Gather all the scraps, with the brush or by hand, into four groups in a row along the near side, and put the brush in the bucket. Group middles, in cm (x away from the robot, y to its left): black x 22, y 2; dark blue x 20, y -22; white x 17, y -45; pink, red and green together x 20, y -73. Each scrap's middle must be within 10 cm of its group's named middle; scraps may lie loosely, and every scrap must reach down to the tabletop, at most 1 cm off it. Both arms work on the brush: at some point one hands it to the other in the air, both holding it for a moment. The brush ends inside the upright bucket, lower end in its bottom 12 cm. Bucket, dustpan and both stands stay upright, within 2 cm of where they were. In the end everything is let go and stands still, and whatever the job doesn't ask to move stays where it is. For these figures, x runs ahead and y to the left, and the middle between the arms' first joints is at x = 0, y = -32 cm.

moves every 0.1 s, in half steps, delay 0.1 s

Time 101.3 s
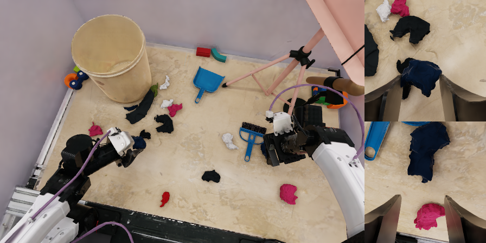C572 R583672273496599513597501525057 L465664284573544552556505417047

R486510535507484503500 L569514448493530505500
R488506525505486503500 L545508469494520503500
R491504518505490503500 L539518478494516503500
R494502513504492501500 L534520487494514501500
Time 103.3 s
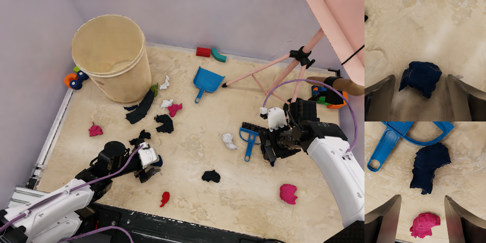C572 R581673278494599515595501533057 L478684273579554530537498407071

L506490501504504497500
L506490501504504497500
L506490501
L506490501
L504490501
L504490501
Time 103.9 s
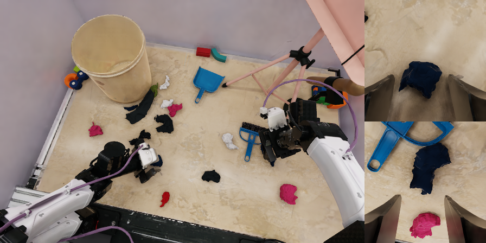C572 R581673278494599515595501533057 L478684273579554530537498407072

L504490501
L504490501
L505490503
L505490503
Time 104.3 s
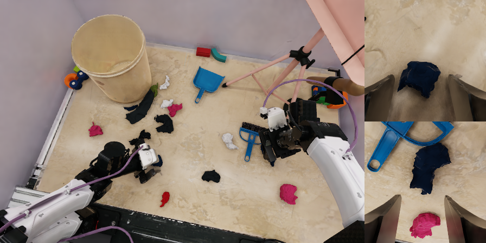C572 R581673278494599515595501533057 L478684273579553529535498406072

L503492506
L503494506
L503496506
L503496506
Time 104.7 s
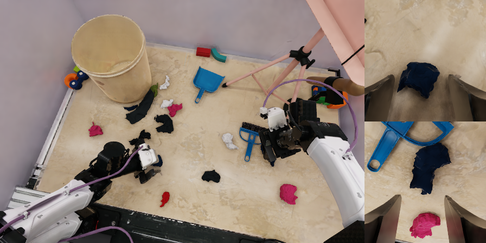C572 R581673278494599515595501533057 L478684273580553529535499406072

L503496506
L503496506
L501496506
L501496504
L501498504
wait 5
R500518498
R500534498
R498550498
R499562496
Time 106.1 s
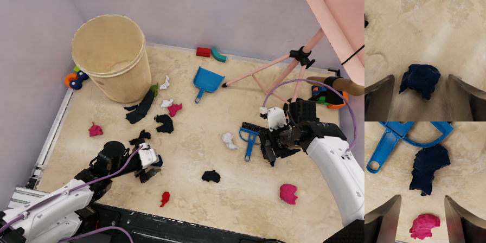C572 R581675278494599516595501533057 L478683273580552529535499406072

R498560498
R498554500
R499544504504500499495
R498538502504500499495
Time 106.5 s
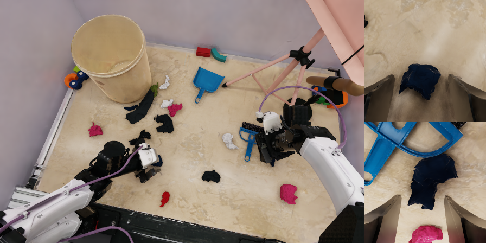C572 R581683277494599514595501533056 L478683273580552529535499406072

R500528502504500499492
R500520498502500500492
R500512498502500500492
R499510496500500500492
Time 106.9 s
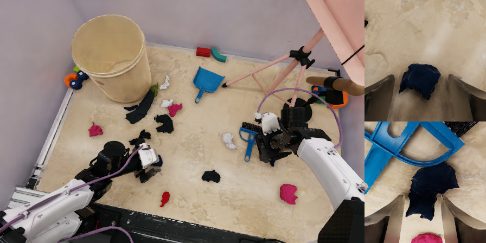C572 R581685278494599515595501533046 L478683273580552529535499406072

R499510494500500500492
R498510492500500500492
R498510492498500500492
R499506496500500500492
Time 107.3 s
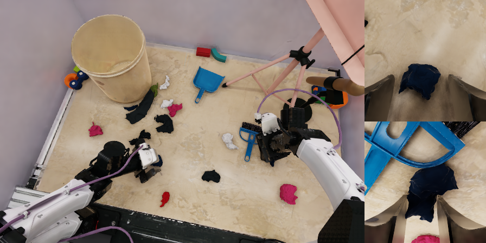C572 R581686278494599516595500533036 L478683273580552529535499406072

R500504498500500500492
R497504496498500502492
R497504496498500502492
R497504496498500502495
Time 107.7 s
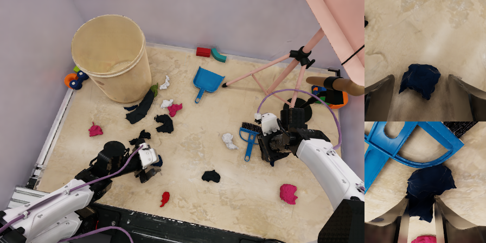C572 R581686278495599516595500533030 L478683273580552529535499406072

R497504496498500502495
R497478496498500502506 L500486500
R497452496 L500474500
R495422495 L500460498
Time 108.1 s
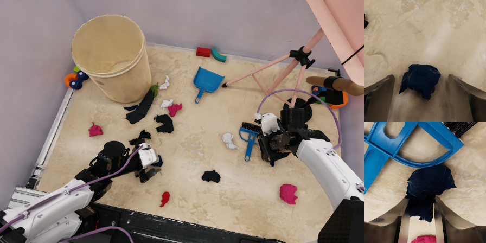C572 R581686278495599516595500533029 L479683274580552529535499406072

R494396499 L497452496
R478380502 L491460494
R463374497 L484470491491498506500
R461398489 L483488487489498506500
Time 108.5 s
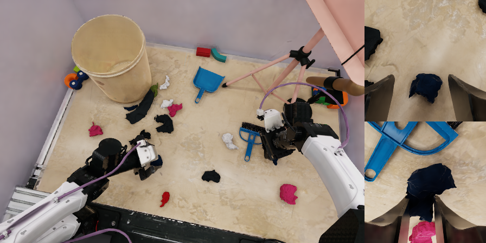C572 R580677279494599515594500533029 L480674276582548532535502406072

R445420480 L477490488489500508500
R436440476496504501500 L472490493491500508500
R435448478 L473486495493500507500
R428454483502506498500 L465486500495502507500
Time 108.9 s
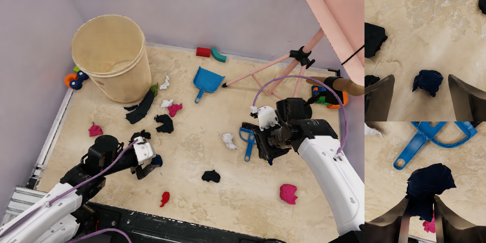C572 R570669277493599513594502535029 L477670277580551532537501407072

R426460488506508497500 L460490502495502507500
R439464489506510497500 L460494502493502507500
R435468488506508497500 L454500505494504509500
R435472488505510495500 L452502505496506513500
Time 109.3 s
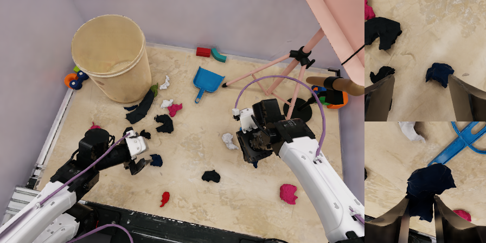C572 R557668274491599511593504537029 L472668280578552535539502408072

R443472490507510495500 L454504505496504513500
R435472492507508495500 L450514503495504515500
R434472494507510497500 L443520503493504518500
R441472499507510495500 L446520504493504518500
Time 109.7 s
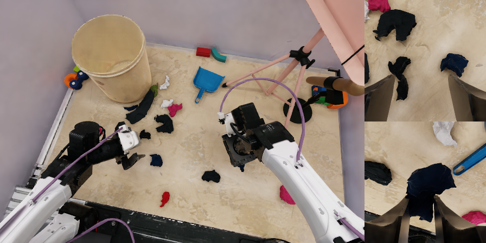C572 R546668271492599511593503536029 L464667284575555537541506409072

R433474499507510497500 L443518503492504522500
R430480497505510495500 L447516498492506524500
R436486496503510493500 L448518496492504524500
R430488495503510493500 L440520495491502528500
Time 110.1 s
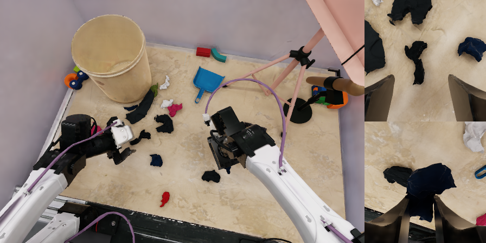C572 R533666269492599513593503536029 L456667289569561538541510409072

R428486495503510495500 L435524492490502532500
R428484495503510495500 L434524494488500535500
R424484496505510495500 L429524491487502537500
R424484494505510495500 L428526485485502539500
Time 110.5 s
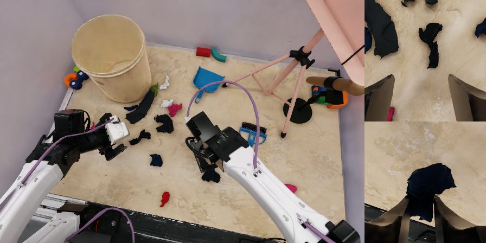C572 R520667267492599512593503536029 L448668292561569539540515410072

R426486494505510493500 L426526484483502540500
R426492494505508495500 L424526478479504541500
R426500496505508495500 L426526475477506541500
R426508496505510495500 L426524473475508541500
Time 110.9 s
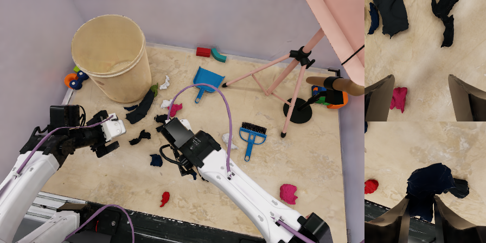C572 R506667265492599513593503536029 L439669294549579537537519409072

R436528498505510495500 L421524470471510542500
R449546502505508495500 L416524467467512543500
R469546506507508495500 L428522465468512537500
R483548516510508498500 L427522467464516535500
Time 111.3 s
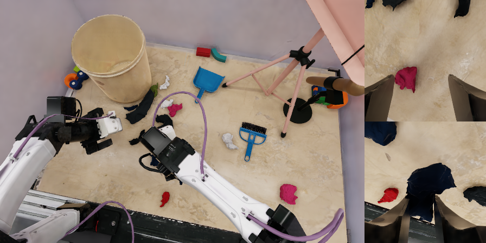C572 R495673261494599511593502535029 L428671295535589529530519407072

R494550520510506498500 L427522469460518534500
R501536518508506498500 L441516470464514525500
R500532520508504498500 L450516475466516523500
R500526520510504498500 L459512475465516519500
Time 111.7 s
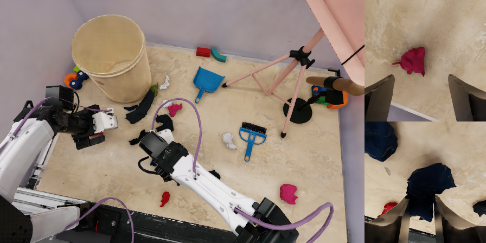C572 R494681261494599511594502534029 L419674297524595518523512403072

R501518518508504498500 L469508477468514514500
R503512518507504497529 L478508482472510512500
R503504518507504497529 L490504478475506509500
R505500515507504497522 L494502481477506506500
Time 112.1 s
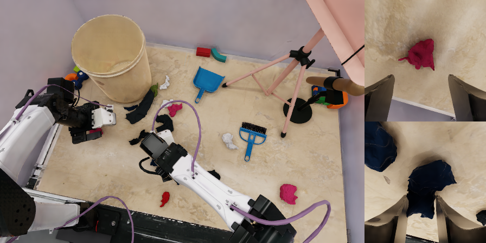C572 R493684261493599512594502534045 L415675301519598510517507402072

R507498515507504497500 L497502482479504506500
R509498513505504495500 L499504474480504504500
R508498511505502495500 L503504471480504504500
R506498509 L505502473482504503500
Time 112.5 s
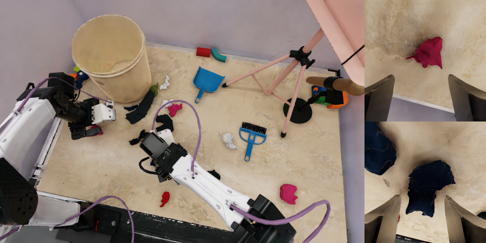C572 R493684262494599514594501533057 L414675304518598509517506402072

R503498506 L506502478482504503500
R501498504 L508502480482504503500
R500496502 L506502477482502503500
R500496502 L504504469482502503500
